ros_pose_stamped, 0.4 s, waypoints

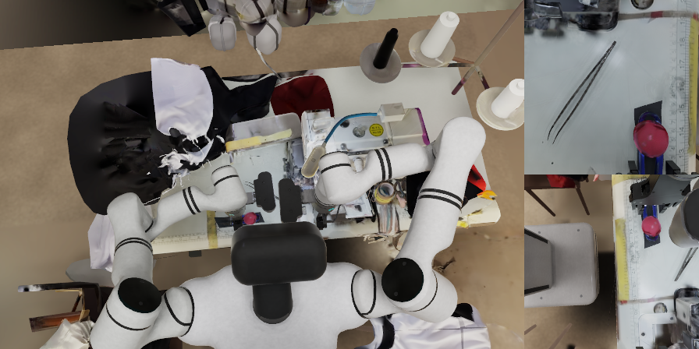R 207 -134 153, 0 0 -100, 100 -1 0, 19. L 246 69 25, 0 0 -100, -100 -3 0, 36. Camera -22 12 1200, 32 -2 -95, -9 -100 -1
right_pose: {position: {x: 0.2071, y: -0.1344, z: 0.1532}, orientation: {x: -0.710, y: -0.704, z: 0.000, w: 0.002}}
right_gripper: {position: 0.0190}
left_pose: {position: {x: 0.2463, y: 0.0689, z: 0.0245}, orientation: {x: 0.719, y: -0.695, z: 0.001, w: 0.002}}
left_gripper: {position: 0.0358}

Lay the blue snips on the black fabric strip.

right_pose: {position: {x: 0.2072, y: -0.1346, z: 0.1530}, orientation: {x: -0.710, y: -0.704, z: 0.000, w: 0.002}}
right_gripper: {position: 0.0198}
left_pose: {position: {x: 0.2326, y: 0.1046, z: 0.0789}, orientation: {x: 0.717, y: -0.697, z: 0.003, w: 0.002}}
left_gripper: {position: 0.0368}
